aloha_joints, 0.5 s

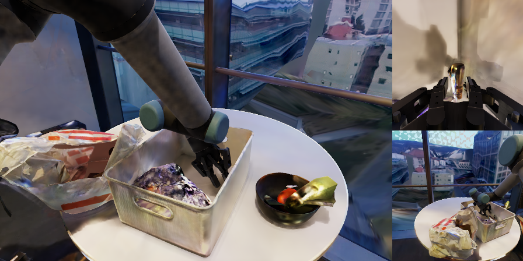R joints -190 -43 94 -134 -126 -2, 619 -121 66, -20 -55 -81, -3 -82 57, 33. Camera 70 -285 534, 81 36 -47, 39 -92 -2
[-3.319, -0.746, 1.641, -2.338, -2.192, -0.037, 0.39]

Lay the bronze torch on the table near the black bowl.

[-3.324, -0.740, 1.652, -2.366, -2.198, -0.041, 0.39]
